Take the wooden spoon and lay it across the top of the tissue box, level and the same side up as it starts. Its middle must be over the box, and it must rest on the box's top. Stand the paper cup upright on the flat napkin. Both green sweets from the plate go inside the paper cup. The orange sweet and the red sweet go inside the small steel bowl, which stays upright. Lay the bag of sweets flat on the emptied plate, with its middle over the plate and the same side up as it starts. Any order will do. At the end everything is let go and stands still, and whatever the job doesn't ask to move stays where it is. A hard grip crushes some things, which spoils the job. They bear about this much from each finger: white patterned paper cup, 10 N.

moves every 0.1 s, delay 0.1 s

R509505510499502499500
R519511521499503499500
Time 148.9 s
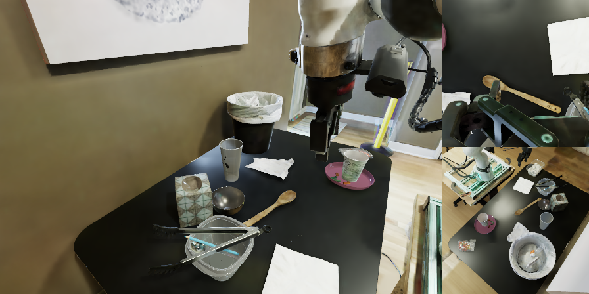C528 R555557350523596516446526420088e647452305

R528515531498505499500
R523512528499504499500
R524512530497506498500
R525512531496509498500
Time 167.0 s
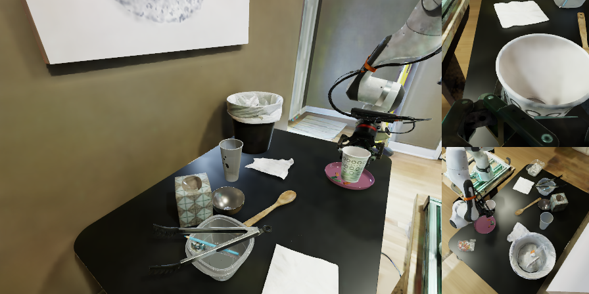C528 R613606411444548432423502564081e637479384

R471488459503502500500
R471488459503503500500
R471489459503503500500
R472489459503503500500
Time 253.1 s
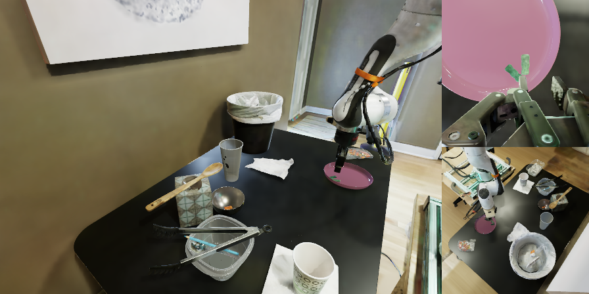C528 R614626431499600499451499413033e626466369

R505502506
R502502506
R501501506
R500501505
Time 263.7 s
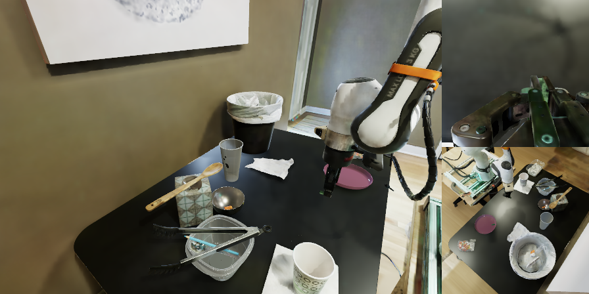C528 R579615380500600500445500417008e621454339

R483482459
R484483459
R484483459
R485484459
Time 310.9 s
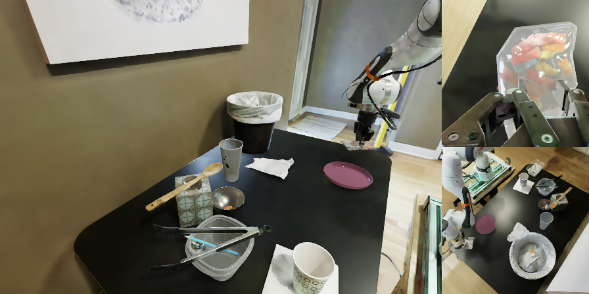C528 R666626486500600500490500400036e645492392

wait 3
R493499491
R486498482
R479497472
R474494463
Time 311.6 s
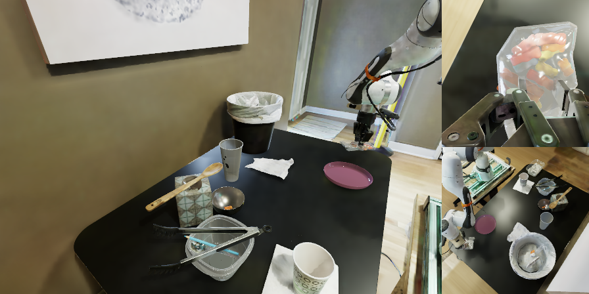C528 R664628485500600499490499400036e644491392

R471490456
R471487453
R472485451
R472485450
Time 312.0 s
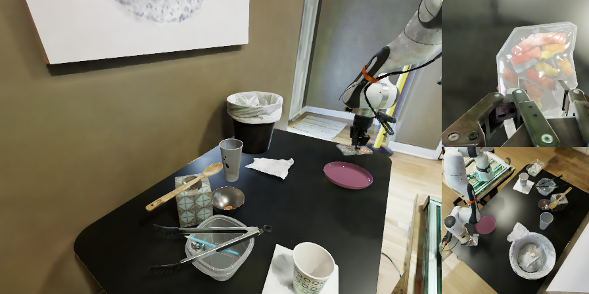C528 R656628476500600499491499400036e641486389

R473485449
R473486449
R474486450
R474486450
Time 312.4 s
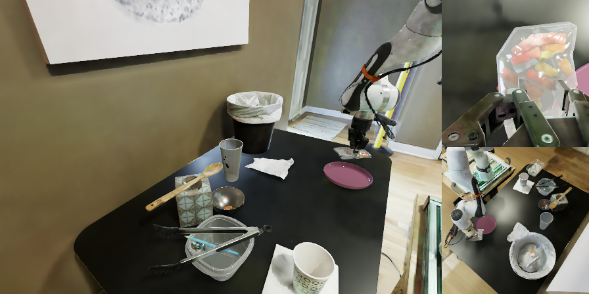C528 R647627465500600499491499400036e638479384

R475486453
R477487455
R479487458
R482487461
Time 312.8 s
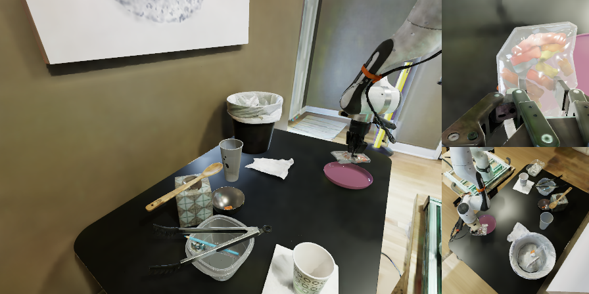C528 R640626455500600499491499400036e635474380

R484488465
R486488468
R491489475
R493490477
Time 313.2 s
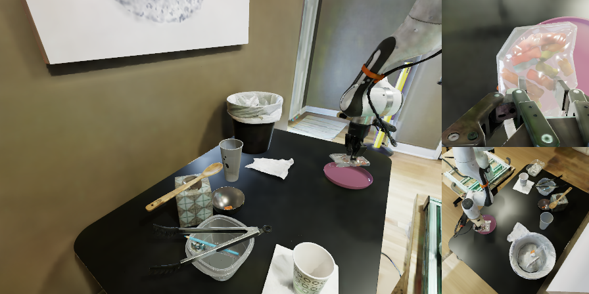C528 R635625448500600499491499400036e634471376

R494490479
R495491481
R494491481
R494491482
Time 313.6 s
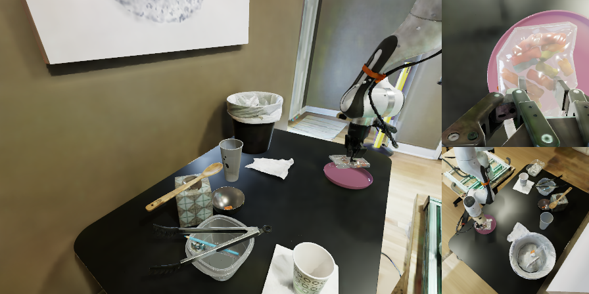C528 R633625445500600499491499400036e633470375

R495491483
R495491483
R495491483
R496491484
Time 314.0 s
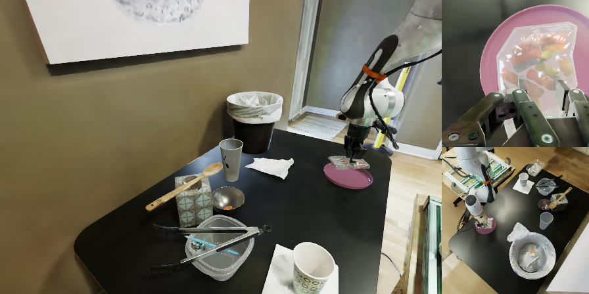C528 R632625443500600499491499400036e632469373

R497491486
R499491488
R500492490
R500492491
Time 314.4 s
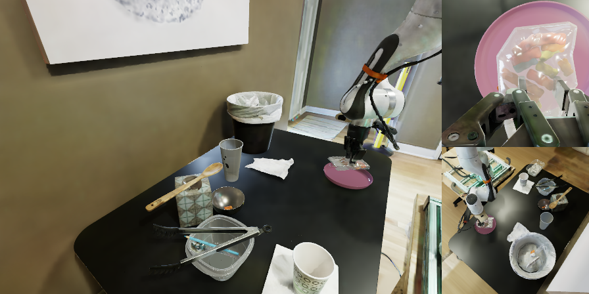C528 R631624442500600499491499400036e632468372

R500493492
R500494494
R500497496
hold
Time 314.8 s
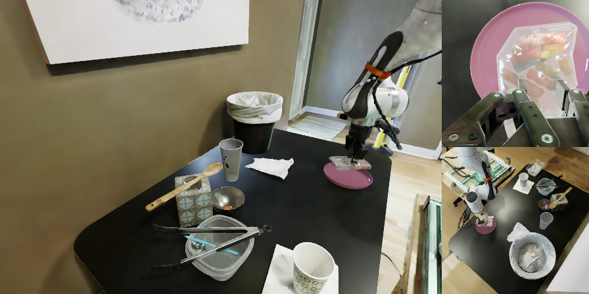C528 R631622439500600500490500400036e632466370

hold
R501502502
R501502502
R501502502
R501502502
R501502502
R501502502
R501502502
R501502502
R500502502
R500502502
R500502502
R500502502
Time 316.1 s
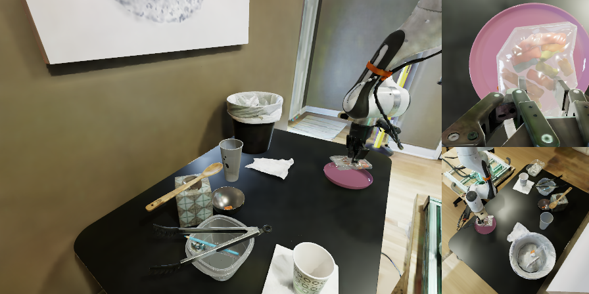C528 R631622439500600500490500400036e632466370

hold
hold
hold
hold
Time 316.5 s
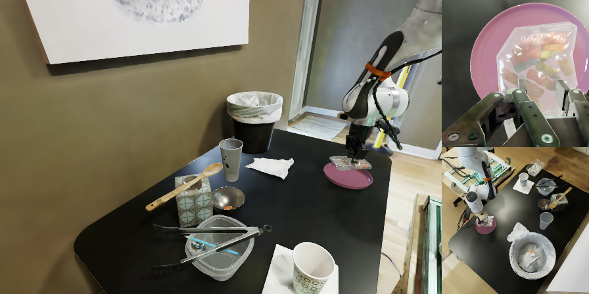C528 R631623440500600500490500400036e632467371

hold
R500506500
R501513500
R501519501
R501523501
R500524502
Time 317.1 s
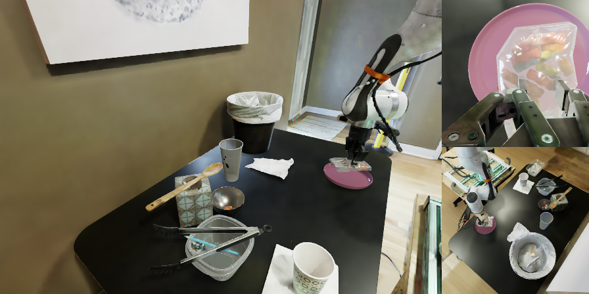C528 R632626439501600499490499400036e632468373

R499523502
R499520502
R498517502
R497512502
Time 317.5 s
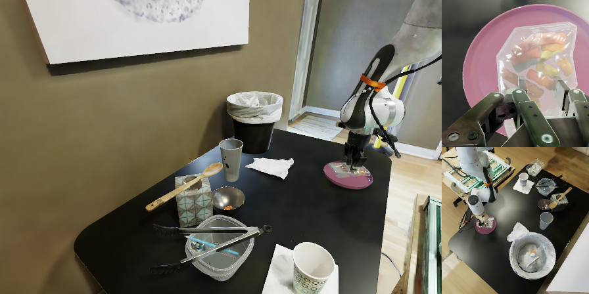C528 R632633439501600499490499400036e631472377

R497510502
R497509502
R497508501
R497509501
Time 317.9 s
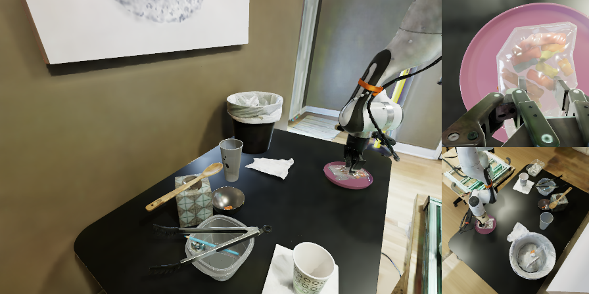C528 R632635440502600499491499400036e631474379

R497510501
R498508501
R498505501
R498502501
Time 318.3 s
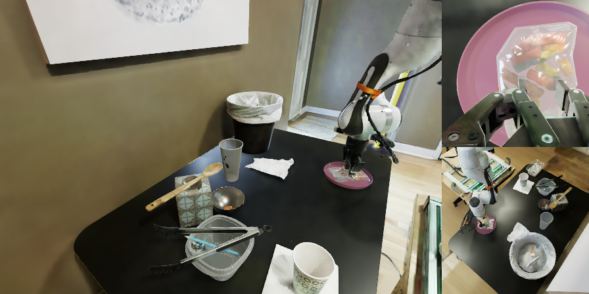C528 R632638440502600499491499400036e631476381

R498501501
R498500501
R498500500
R498500500501501502520
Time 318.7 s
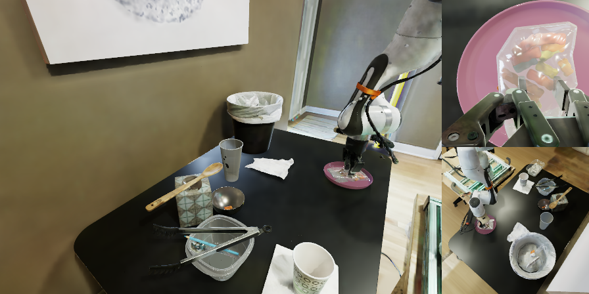C528 R632638440501600499491499400036e631476381

R499500500501500502520
R499500499500500501520
R500500498500499500513
R500500497
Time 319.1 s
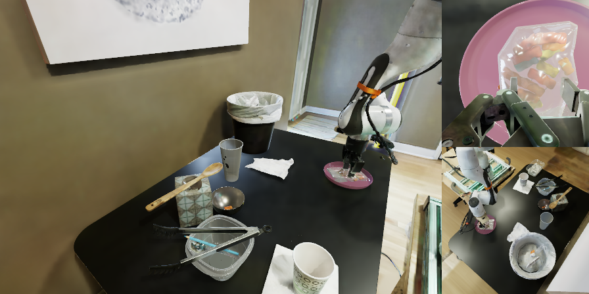C528 R631638441500600500490500401056e632476381

R500500497
R500500497
R500500497
R500500498
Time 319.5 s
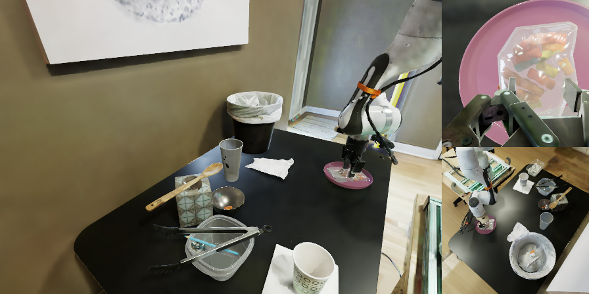C528 R632638440500600500490500400056e632476381

hold
hold
hold
hold
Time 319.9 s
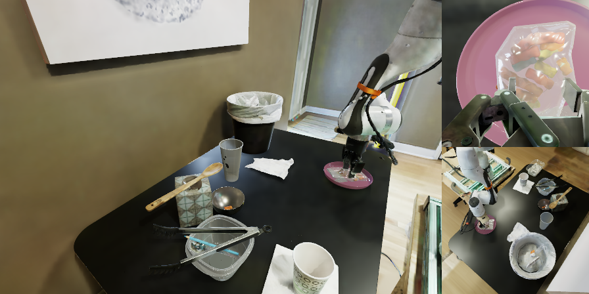C528 R631638440500600500491500400056e632476381

hold
hold
hold
hold
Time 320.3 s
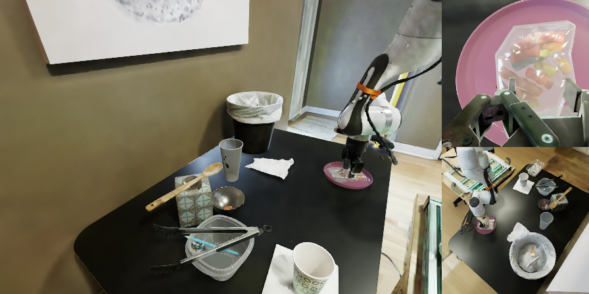C528 R631638440500600500491500400056e632476381

R501489500
R500478500
R500458500500500500532
R499440498499500501532
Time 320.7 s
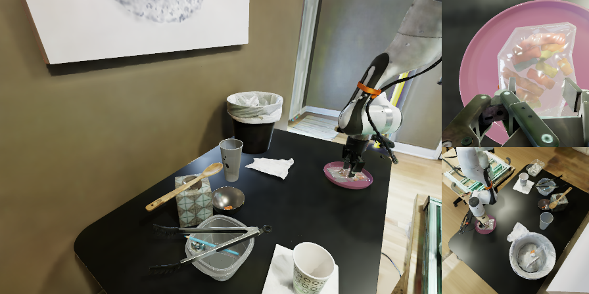C528 R632635441501600501491501400059e632473378

R498430496498500501529
R498427494498500501519
R499439492499500500509
R500452490
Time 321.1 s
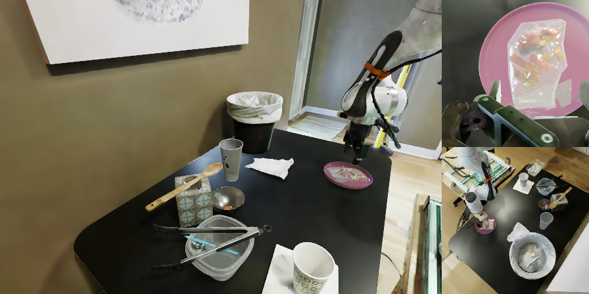C528 R631617443499600502491501400088e632465369

R502471489
R502484490
R502492492497501498500
R502496494497501498500
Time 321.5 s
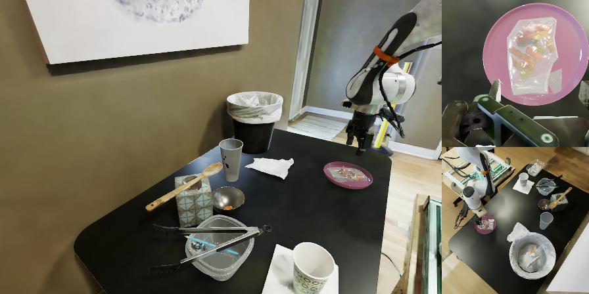C528 R631611441498600502491502400088e633461362

R502496496498501498500
R502496497
R502495498
R501496498
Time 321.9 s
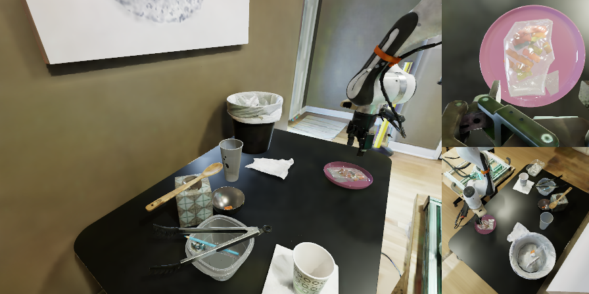C528 R631611440500600500491500400088e633460361

R500496499
R500498500
hold
hold
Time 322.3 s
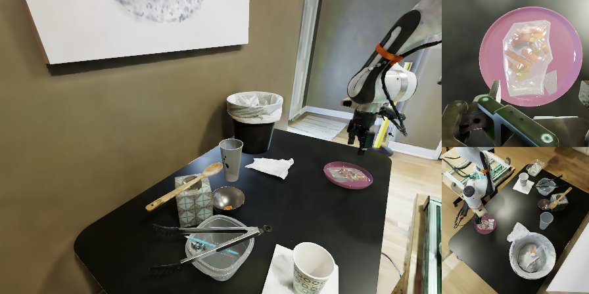C528 R631610440500600500490500400088e633460360

hold
hold
hold
hold
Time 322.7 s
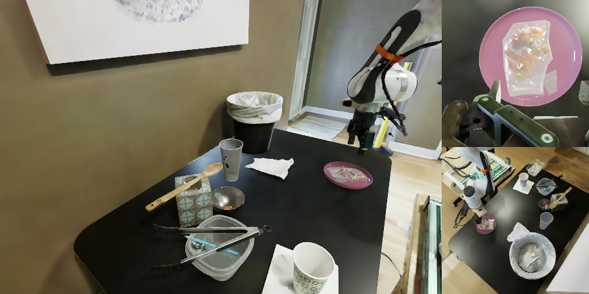C528 R631610440500600500490500400088e633460360

hold
hold
hold
hold
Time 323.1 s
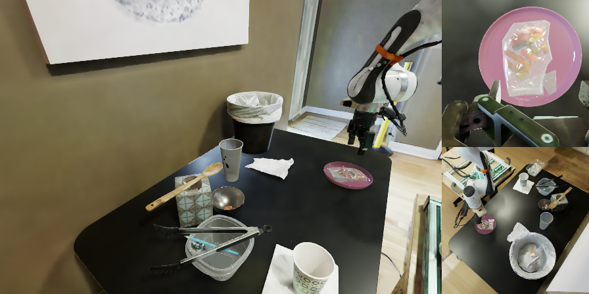C528 R631610440500600500490500400088e633460360

hold
hold
hold
hold
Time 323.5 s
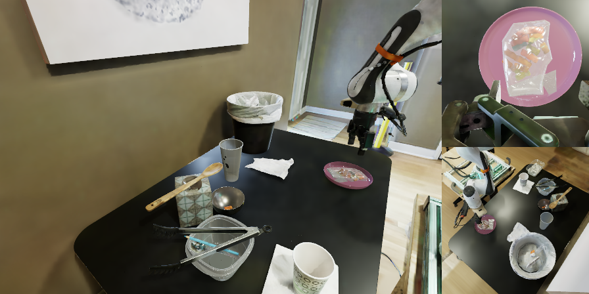C528 R631610440500600500490500400088e633460360

done
